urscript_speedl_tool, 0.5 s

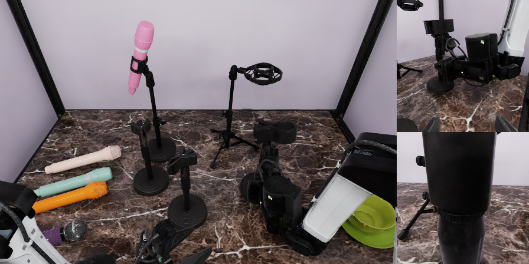R 168 549 501, 0 14 99, 100 -2 1, 16. L -8 498 264, 82 -4 57, 57 -5 -82, 55. Camera 648, -1 64 77, 100 1 0

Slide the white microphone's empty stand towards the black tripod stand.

speedl(in_tool([0.014, 0.052, 0.095, -0.26, 0.02, 0.02]), a=5) # right
rq_move(255) # right
speedl(in_tool([0.000, 0.000, 0.000, 0.00, 0.00, 0.00]), a=5) # left
rq_move(102) # left
